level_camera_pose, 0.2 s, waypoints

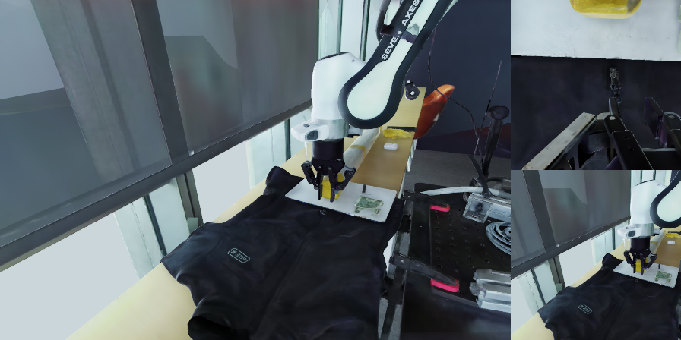R 161 355 580, 0 100 0, 84 0 -54, 31. Camera 444, -4 41 91, 100 9 0
R540589395500600500584500446031

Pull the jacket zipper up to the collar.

R539591396500600500584500445031
